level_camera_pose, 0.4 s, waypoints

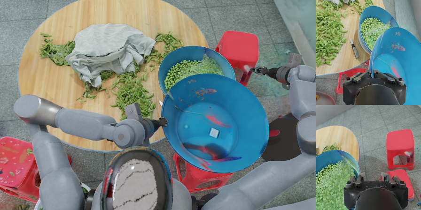R 516 999 692, -23 75 62, 95 30 -1, 45. L 53 921 378, 42 78 46, 83 -54 14, 7. Camera 1206, 2 90 44, 100 -2 0
R629750423477575562595530499045 L513730345542578546583446514007

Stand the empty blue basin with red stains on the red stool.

R629750423477575562595530499046 L519731342544578545584446510000
